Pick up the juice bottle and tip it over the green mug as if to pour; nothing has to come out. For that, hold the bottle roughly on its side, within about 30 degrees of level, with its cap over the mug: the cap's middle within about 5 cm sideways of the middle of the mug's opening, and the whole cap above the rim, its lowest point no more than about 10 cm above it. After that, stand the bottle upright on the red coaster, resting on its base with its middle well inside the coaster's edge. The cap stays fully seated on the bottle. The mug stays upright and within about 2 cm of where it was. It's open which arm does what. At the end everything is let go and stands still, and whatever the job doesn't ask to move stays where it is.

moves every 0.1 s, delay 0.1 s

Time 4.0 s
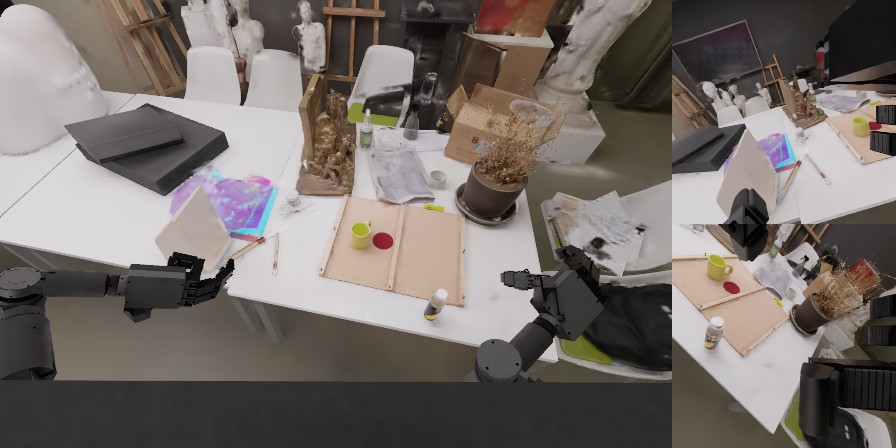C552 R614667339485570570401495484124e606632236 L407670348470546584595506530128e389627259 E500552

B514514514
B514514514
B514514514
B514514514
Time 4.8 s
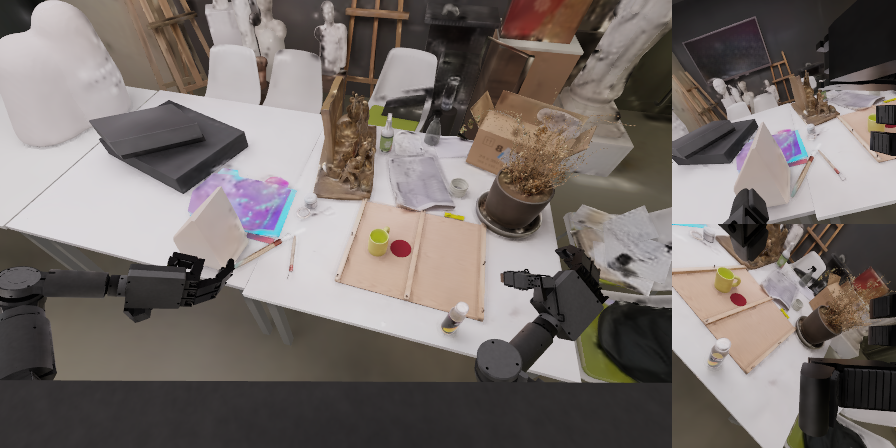C552 R614667339485570570401495484124e606632236 L407670348470546584595506530128e389627259 E500552

B515514514
B514514514
B514514514
B514514514
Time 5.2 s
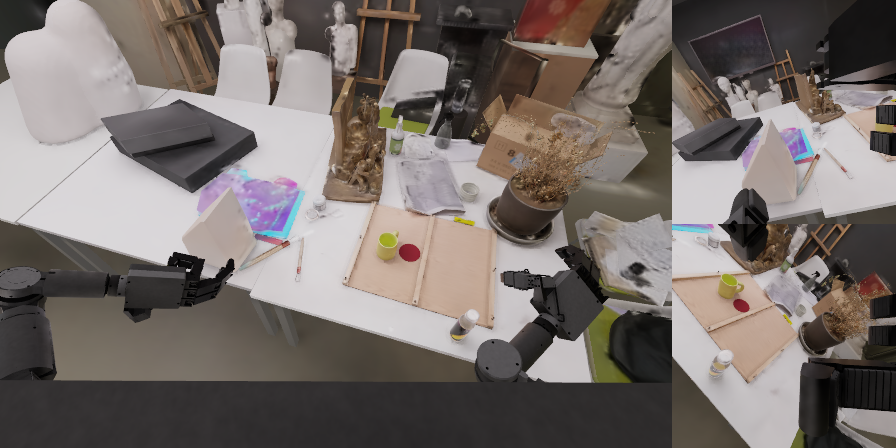C552 R614667339485570570401495484124e606632236 L407670348470546584595506530128e389627259 E500552

B514514514
B514514514
B514514514
B514514514
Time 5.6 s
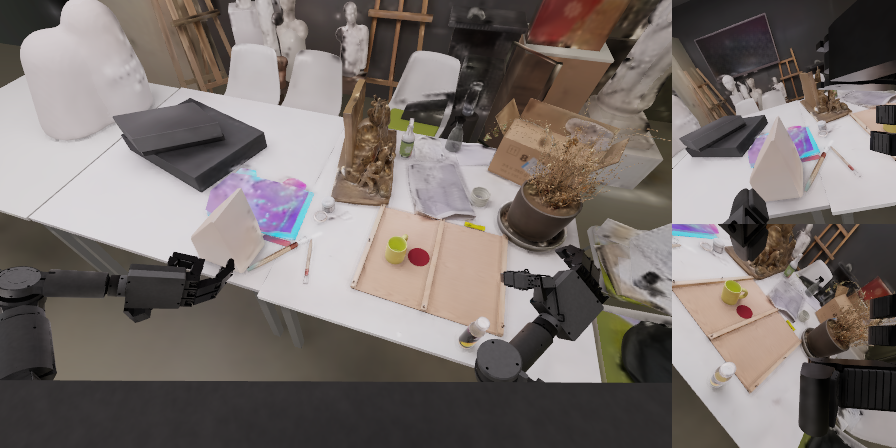C552 R614667339485570570401495484124e606632236 L407670348470546584595506530128e389627259 E500552

B514514514
B515514514
B515514514
B515514514
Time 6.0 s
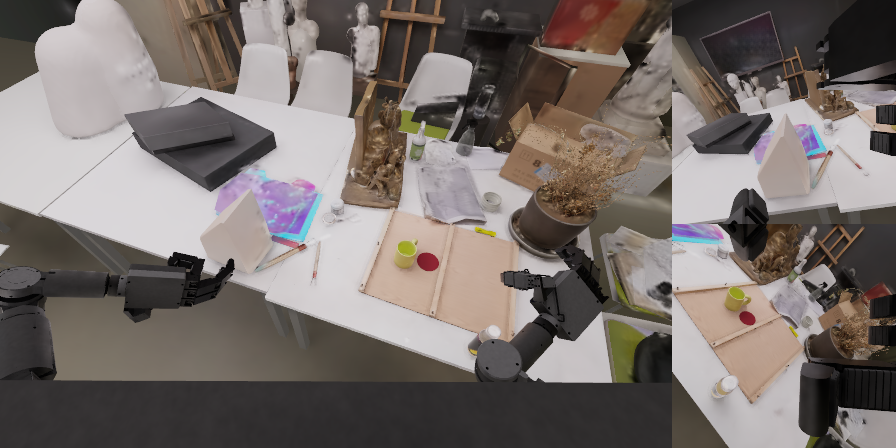C552 R614667339485570570401495484124e606632236 L407670348470546584595506530128e389627259 E500552

B514514514
B514514514
B514514514
B514514514
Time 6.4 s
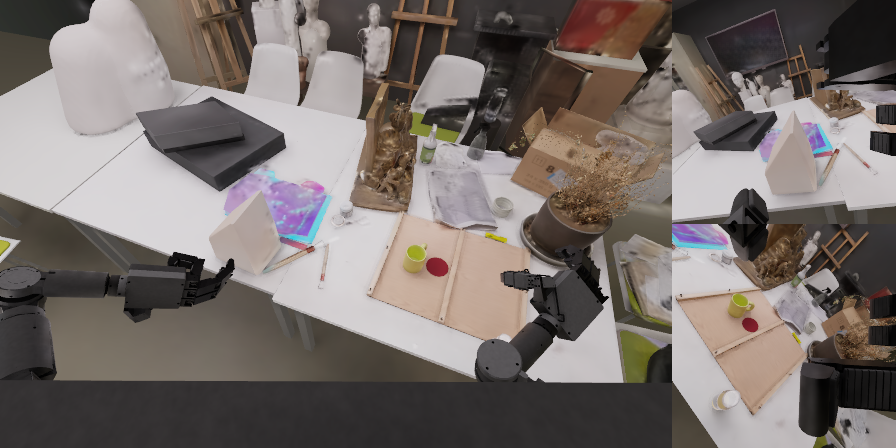C552 R614667339485570570401495484124e606632236 L407670348470546584595506530128e389627259 E500552

B514514514
B514514514
B515514514
B511510510
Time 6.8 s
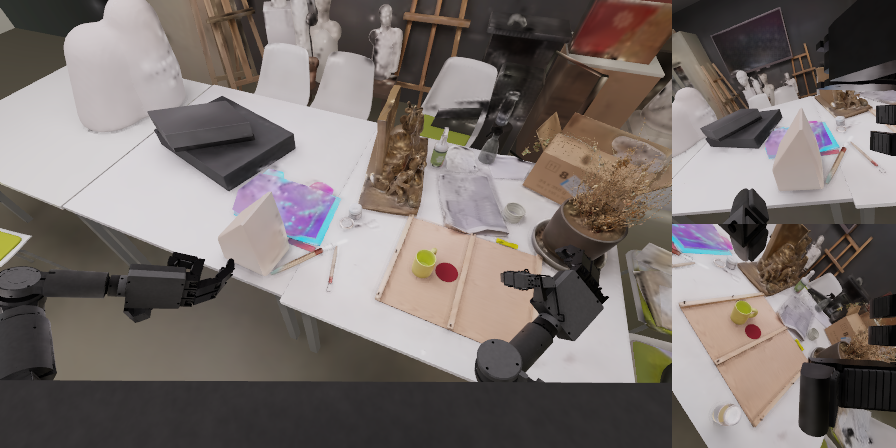C552 R614667339485570570401495484124e606632236 L407670348470546584595506530128e390627259 E500552

B508507506
B504503504
hold
hold
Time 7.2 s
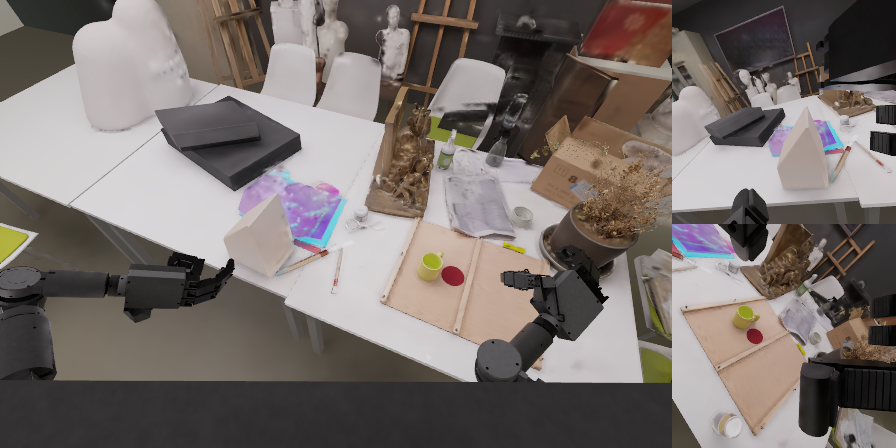C552 R614667339485570570401495484124e606632236 L407670348470546584595506530128e389627259 E500552

hold
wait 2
R502508498498498499500e502500499
R507532493493494497500e508499495
R515560483487490496500e514498492
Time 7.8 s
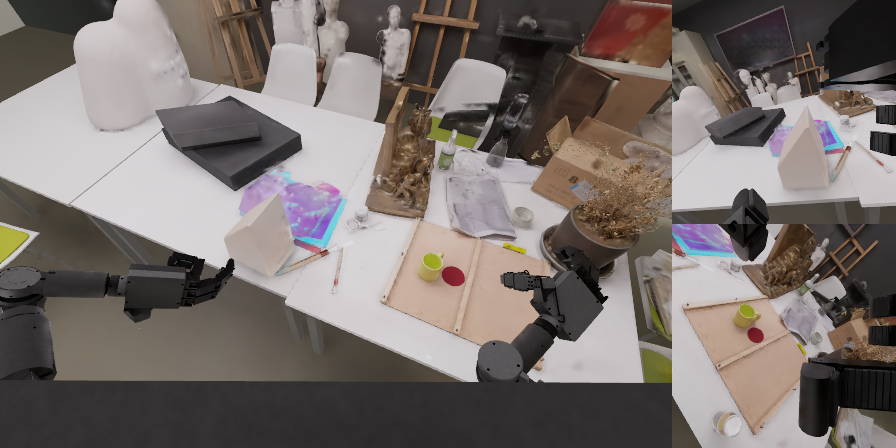C552 R615671339484572568402496482124e607632235 L407670348470546584595506530128e389627259 E500552

R526582467480488496500e519497488
R540593449476489497500e523495486
R550591435475492499500e523494487
R554578428475495500500e521494488
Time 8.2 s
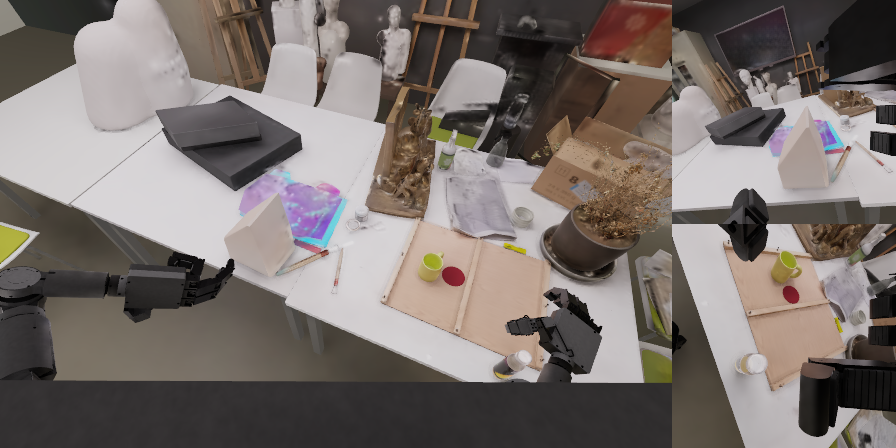C552 R631711318478591536406490467124e616630230 L407670348470546584595506530128e389627259 E500552

R548557435480498501500e517494490
R531532458488500501500e509497494
R512511484495500500500e504499498
R501501498
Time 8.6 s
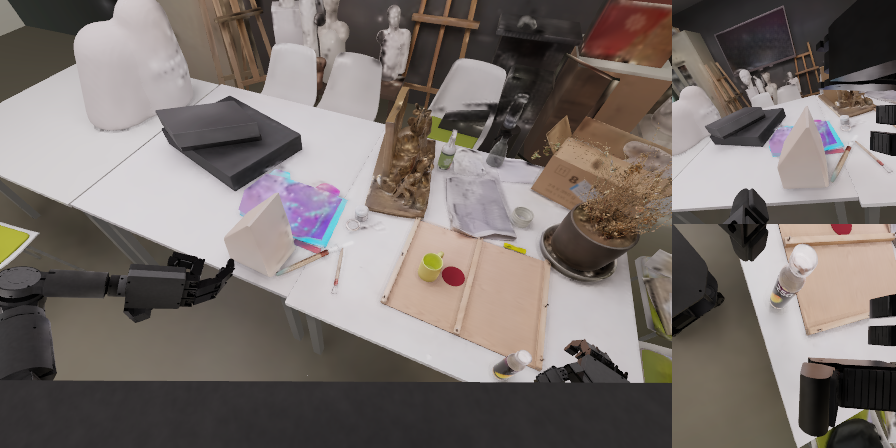C552 R645728298476596516407482469124e621628227 L407670348470546584595506530128e389627259 E500552

hold
hold
hold
R500506500505499501500
R499512500509498502500
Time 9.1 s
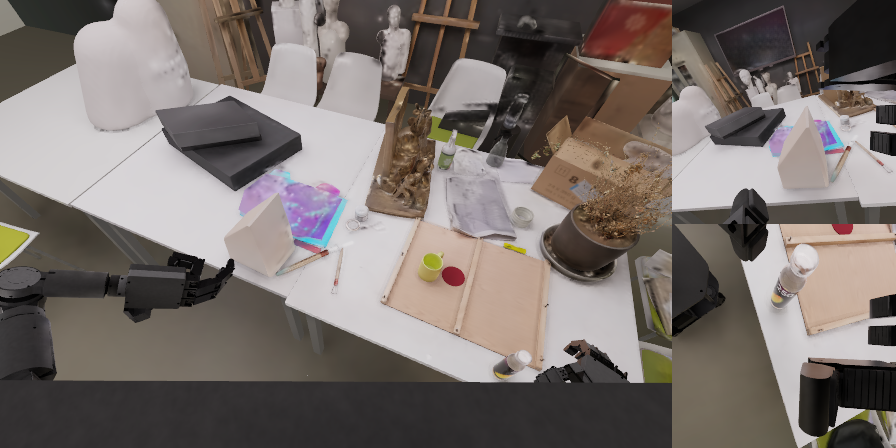C552 R645728299475595518407482468124e621629227 L407670348470546584595506530128e389628259 E500552

R497511501505498501500
R500510500506498502500
R500510499505499501500
R501509499506499501500 L500497499
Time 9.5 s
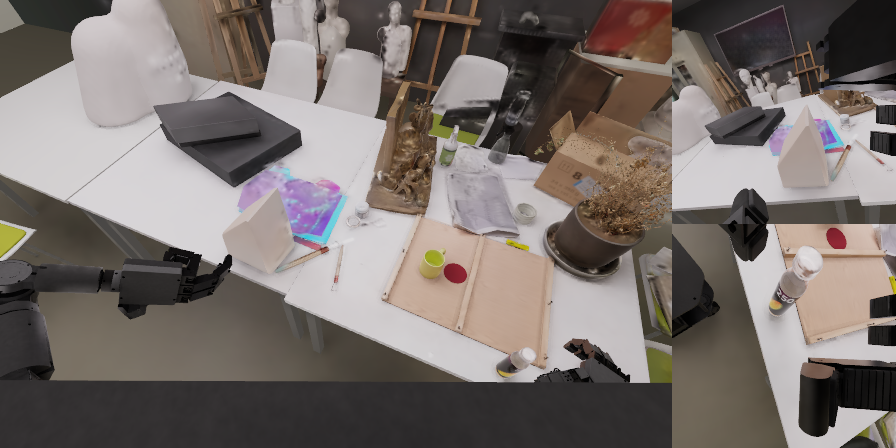C552 R644724299472593526408483464124e621628226 L407664348470546583595506530128e389627260 E500552

R499509500505499501500 L500494499
R500509499505498501500 L500493499
R500509500504498501500 L500492499
R501509500506498501500 L500491499
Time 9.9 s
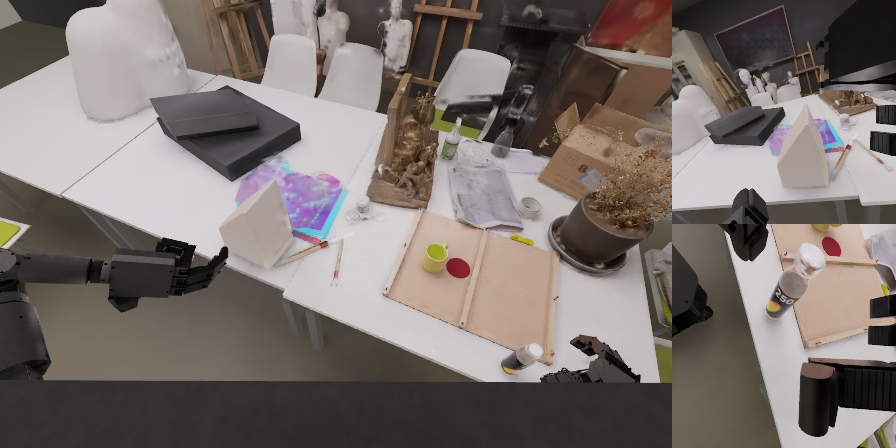C552 R644717299471590532409484461124e624626220 L407655348471546584595506530129e389626261 E500552

R499509500504499501500 L500491499
R500509499506498502500 L500491499
R499509500504499501500 L500491498
R501508500504499501500 L500491498
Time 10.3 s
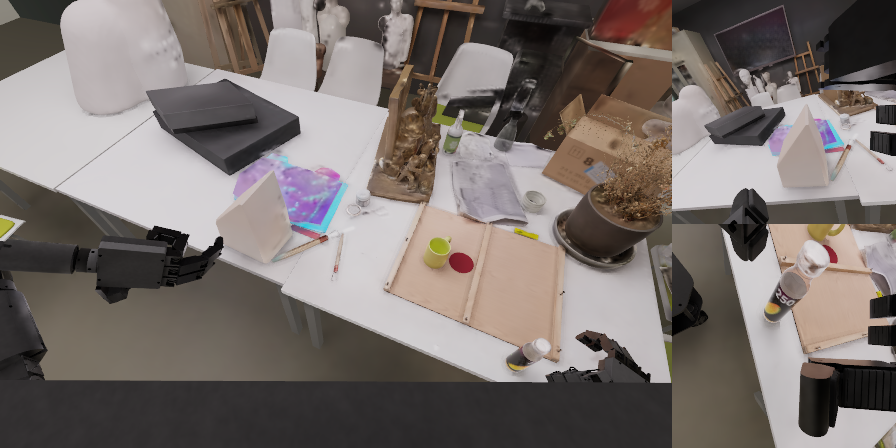C552 R644709299468587538410485459124e630623216 L407644348471546584595506530129e389625265 E500552

R501506499505498502500 L500491499
R499508499504499501500 L500491499
R500509499506499501500 L500491499
R499509500504499501500 L499491499
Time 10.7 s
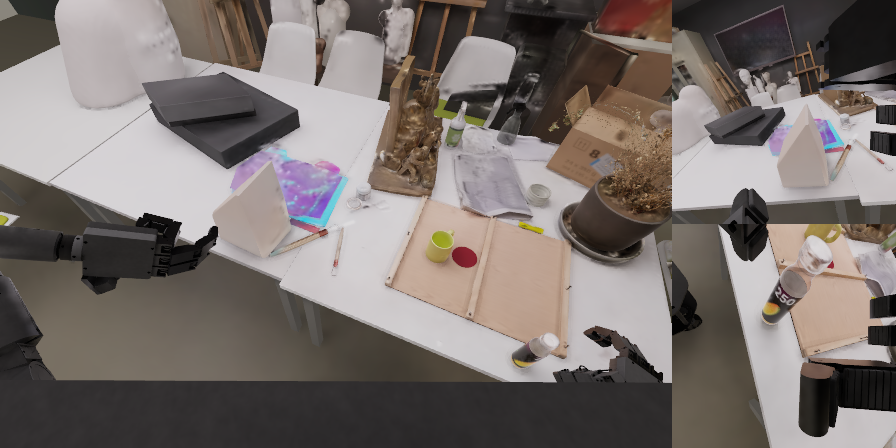C552 R643702299466584543411487456124e634620213 L407634348471546584595506530129e389623270 E500552

R500507500504499501500 L500490499
R501505500504498501500 L500490499
R500508500504499501500 L499491499
R500507499504499501500 L499491499
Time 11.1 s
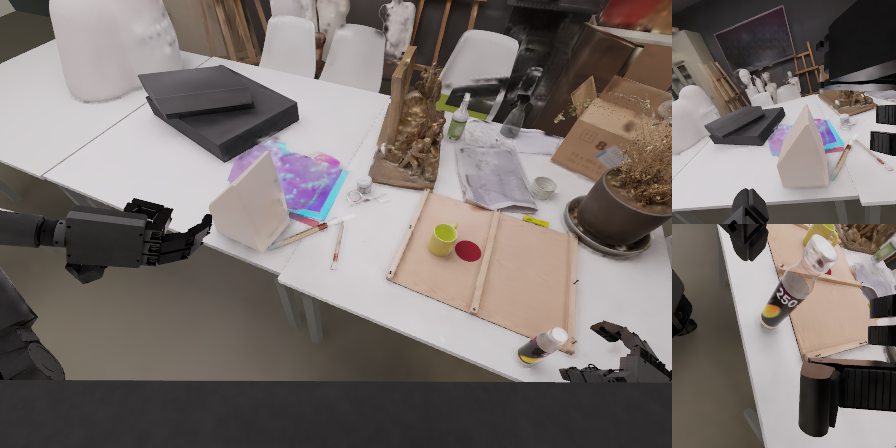C552 R644695299465581546412488454124e638617211 L407625348471546584595506530129e389620274 E500552

R500507500504499501500e513517499 L500491499
R500507500504498501500 L500491499
R500508499505498502500 L499490499
R499509499504499501500 L500490498
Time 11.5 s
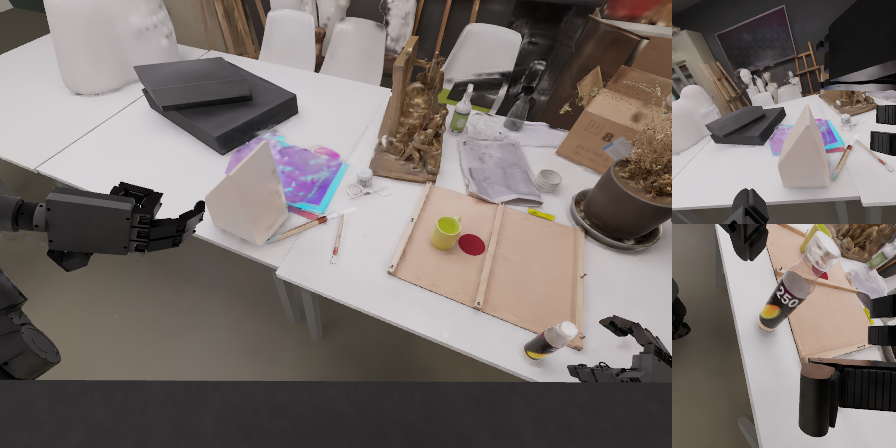C552 R644687299463578550413489453124e642614210 L406615349470546583595505531129e387616279 E500552

R501507500504498501500 L500491499
R501507500505498502500 L500491499
R499508500504499501500 L500490498
R500506499504498502500 L500490498
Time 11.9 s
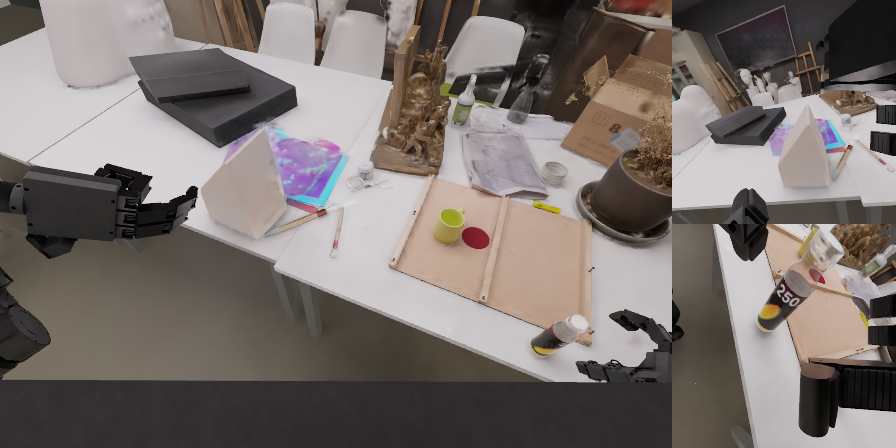C552 R644679299461575554413491451124e646610209 L406605349470546584595506531129e384611284 E500552

R501506499505498502500 L500491499
R501508500505498501500 L500491499
R500508500505498502500 L500490498
R500506500504498502500 L499490499
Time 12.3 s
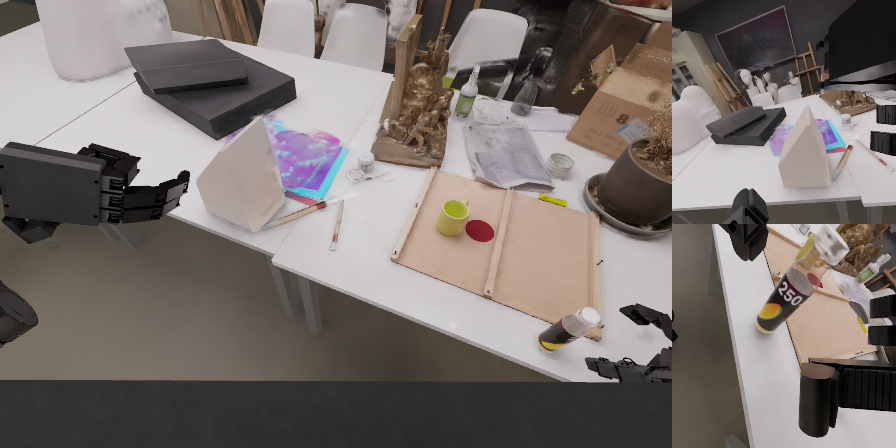C552 R644670299460571558414493449124e651606209 L406593349470546584595506531129e380605290 E500552

R501506500504498501500 L499490499
R500507499504498501500 L500490499
R500506500503499502500 L500490499
R500505500503499501500 L499490499
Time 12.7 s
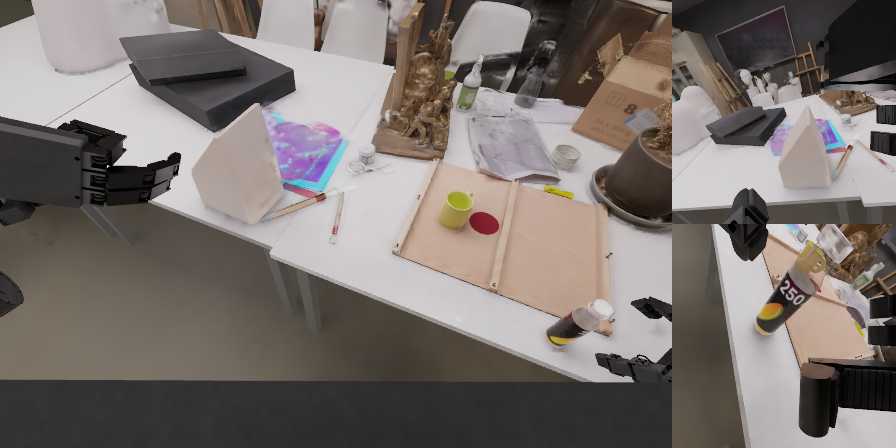C552 R643663299458568560415494447124e655602210 L406585349470546584595506531129e378598294 E500552

R500505499 L500490499
R500505500502499501500 L500490499
R500503500 L500489499
R500505500502499501500 L500492499
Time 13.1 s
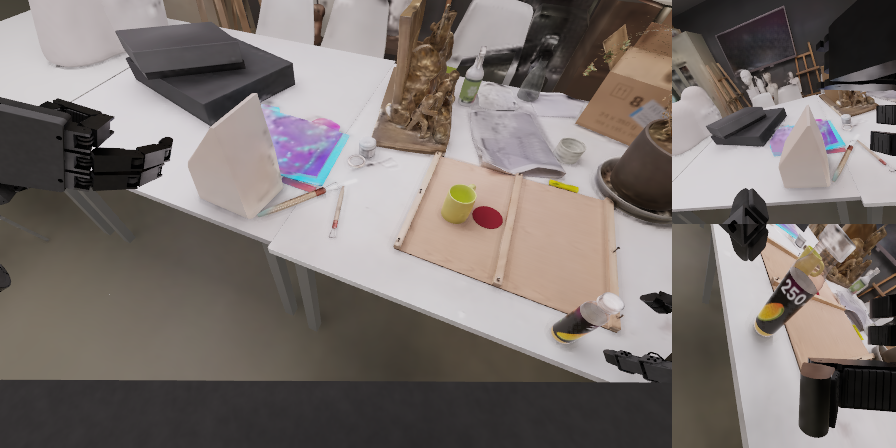C552 R643657299457566562416495447124e657600210 L406577349470546584595506531129e376592297 E500552

R500503500 L500492499
R500504500502499501500 L500494500
R500502500 L500494500
R500505500502499500500e508510509 L499496499
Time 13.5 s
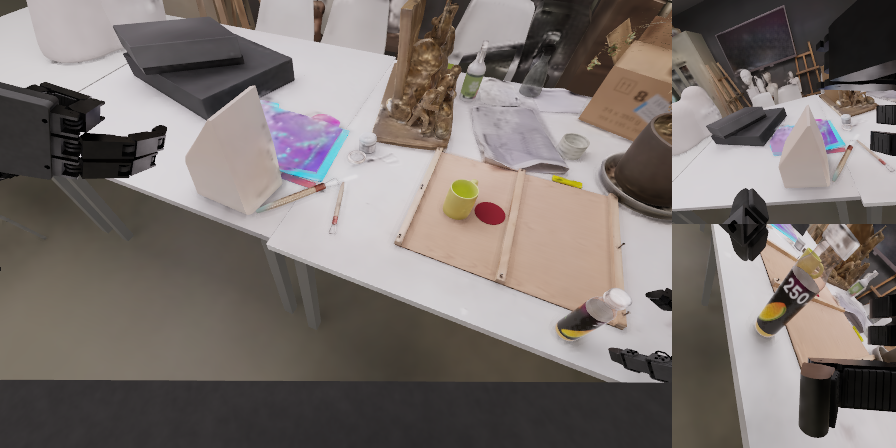C552 R643653299456564563416495446124e660597212 L406571349470546584595506531129e375587299 E500552

R501503500e506508509 L500494499
R500504500502499501500 L500496500
R500502500 L500494500
R500504500502499500500 L500496500
